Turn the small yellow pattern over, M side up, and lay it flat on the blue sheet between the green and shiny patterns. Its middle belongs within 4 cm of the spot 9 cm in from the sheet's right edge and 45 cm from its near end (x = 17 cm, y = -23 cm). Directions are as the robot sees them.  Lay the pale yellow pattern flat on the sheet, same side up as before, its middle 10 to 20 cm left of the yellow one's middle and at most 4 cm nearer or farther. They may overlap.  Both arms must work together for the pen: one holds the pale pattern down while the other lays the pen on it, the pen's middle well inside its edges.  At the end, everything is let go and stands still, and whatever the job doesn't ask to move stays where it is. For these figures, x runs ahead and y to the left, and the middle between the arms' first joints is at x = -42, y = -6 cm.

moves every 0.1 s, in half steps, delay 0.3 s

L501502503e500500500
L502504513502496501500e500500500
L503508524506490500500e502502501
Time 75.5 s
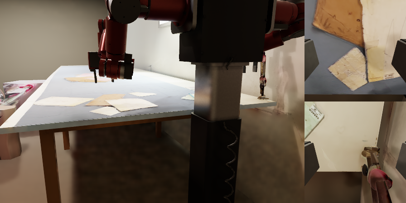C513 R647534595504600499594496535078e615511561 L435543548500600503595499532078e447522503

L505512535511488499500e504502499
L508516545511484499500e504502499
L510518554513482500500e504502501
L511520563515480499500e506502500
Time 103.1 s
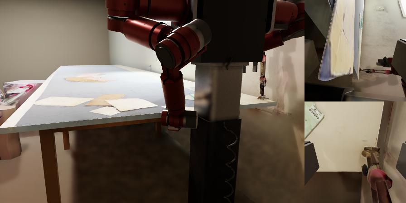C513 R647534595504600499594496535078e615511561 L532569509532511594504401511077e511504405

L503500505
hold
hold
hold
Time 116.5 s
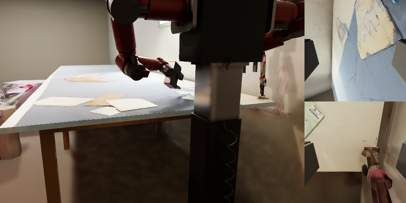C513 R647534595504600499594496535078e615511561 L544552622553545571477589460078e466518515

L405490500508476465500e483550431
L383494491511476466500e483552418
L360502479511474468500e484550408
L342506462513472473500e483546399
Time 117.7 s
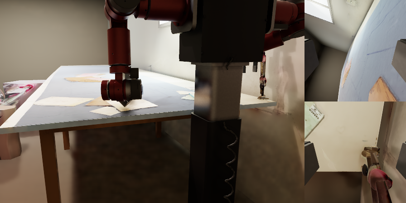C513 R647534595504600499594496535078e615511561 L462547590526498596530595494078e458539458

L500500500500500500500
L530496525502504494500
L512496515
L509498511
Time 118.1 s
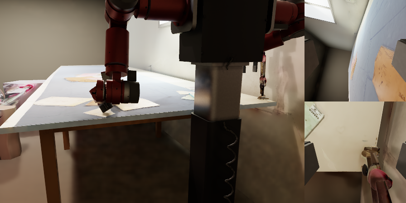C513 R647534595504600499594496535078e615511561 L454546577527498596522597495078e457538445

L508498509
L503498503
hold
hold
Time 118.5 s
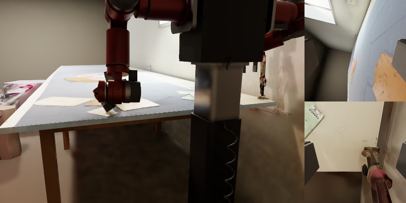C513 R647534595504600499594496535078e615511561 L456545580528497596523597496078e457538448

L501490496
L500478494497502501500
L500476494
L497486484497502503500
L496494475496502505500
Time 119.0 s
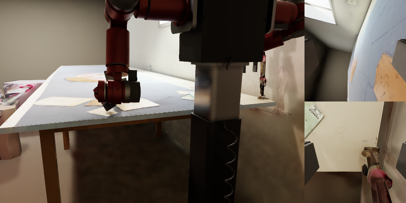C513 R647534595504600499594496535078e615511561 L456543580528498596523597495078e457538447

L494498473496504507500
L494500473494504504500
L494500473494502504500
L496500480496502505500
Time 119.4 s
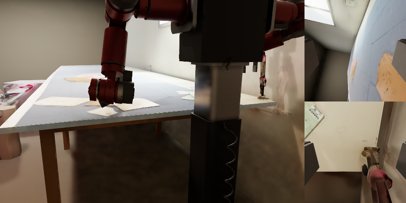C513 R647534595504600499594496535078e615511561 L455540575530501595520598492078e451536442

L496502480496504505500
L494504475494504504500
L494506473494502506500
L494506473494502506500
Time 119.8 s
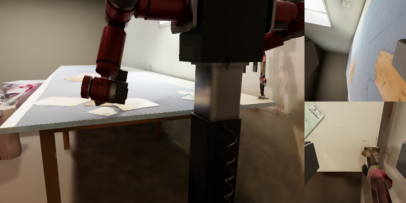C513 R647534595504600499594496535078e615511561 L454540571531505595517598489078e447533438

L495506471494504504500
L495506471494504504500
L494504479494502504500
L494506479494502504500
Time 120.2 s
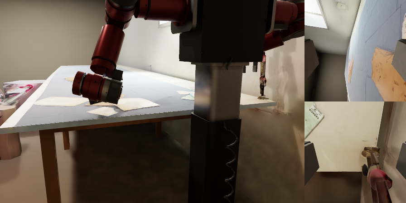C513 R647534595504600499594496535078e615511561 L453541565533510594512598485078e442530432

L496508475494504504500
L494510473494504506500
L494510473494504506500
L494510473494504504500e500488481
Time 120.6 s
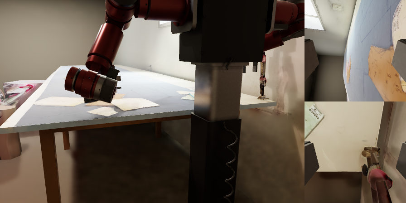C513 R647534595504600499594496535078e615511561 L451542559535516592508598480078e439526428

L494508473494504504500e502490482
L493508477496502505500
L494510475496502507500
L494510473494502506500
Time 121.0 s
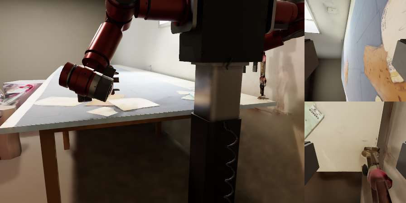C513 R647534595504600499594496535078e615511561 L450544554537521591504597476078e437523424

L494510473494504504500
L494510475494504504500
L494510475494502506500
L494510473494504506500
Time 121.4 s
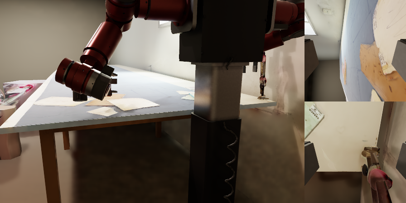C513 R647534595504600499594496535078e615511561 L449545549537525589499596473078e436520420

L494510473494504504500
L494510475494502504500
L494510475494502506500
L494510473494504506500
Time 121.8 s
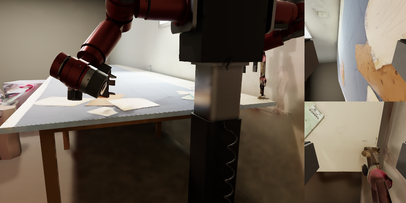C513 R647534595504600499594496535078e615511561 L447548543539531587494595469078e435516416

L494510473494504504500
L494510475494504506500e508492488
L494508473494504506500e511494487
L494508475494502504500
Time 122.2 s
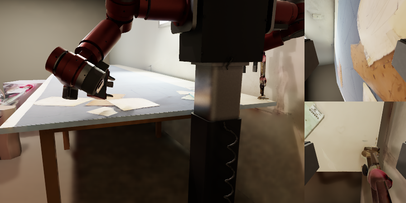C513 R647534595504600499594496535078e615511561 L446549537539536584489593465078e434512413

L496512475494502504500
L495510477496502505500
L494510479497502503500
L496510482497502503500
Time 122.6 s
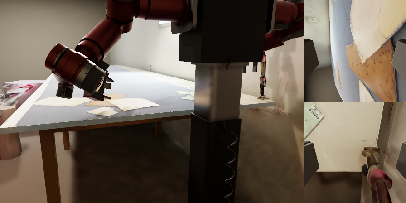C513 R647534595504600499594496535078e615511561 L445551532540541582484591462078e435510410

L495508484
L497508484497500501500
L496508486495500503500
L498506487
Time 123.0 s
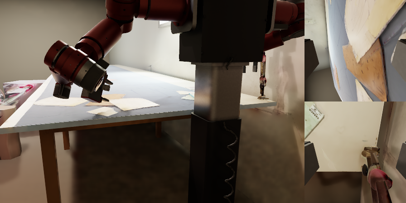C513 R647534595504600499594496535078e615511561 L444553527540544580481590460078e436508408

L499504491e513508498
L498506493e516512501
L497506495
L498506493
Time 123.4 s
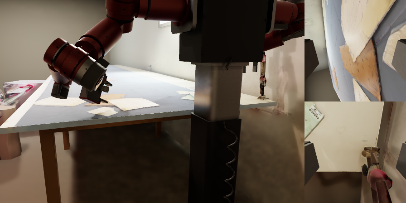C513 R647534595504600499594496535078e615511561 L444555525540547579480588458078e437508406

L498506493
L499506496499502502500
L499506496
L499504496e512510502
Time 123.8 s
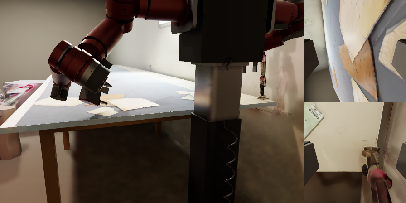C513 R647534595504600499594496535078e615511561 L443556523539546579480589458078e440509406

L499504496e515510501
L496502499
L499504497
L499504496
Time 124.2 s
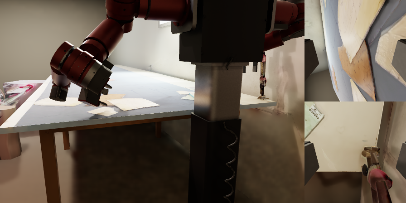C513 R647534595504600499594496535078e615511561 L443557522540547579479588458078e441510406

L499504496
L499504497
L499502497
L499502496
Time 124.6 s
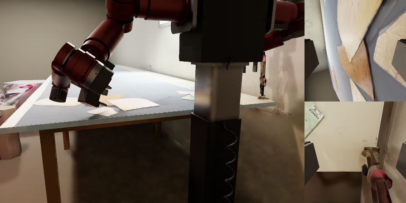C513 R647534595504600499594496535078e615511561 L443558522540547579479588458078e442510406

L499504496e512508502
L499504497e514510503
L498502499
hold
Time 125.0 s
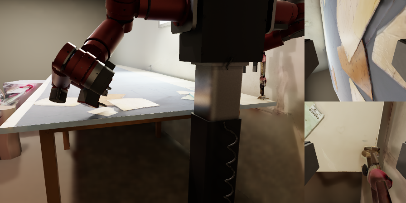C513 R647534595504600499594496535078e615511561 L443558521540547579478588458078e443510406

hold
hold
hold
hold
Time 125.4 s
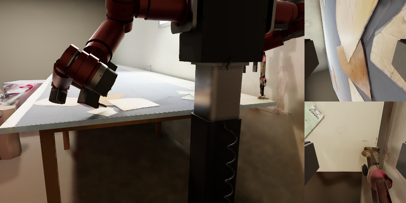C513 R647534595504600499594496535078e615511561 L442559521540547579479588458078e444512406

L499504497
L499508496
L499508496
L499506496
L501504496
L501504498
L499506497
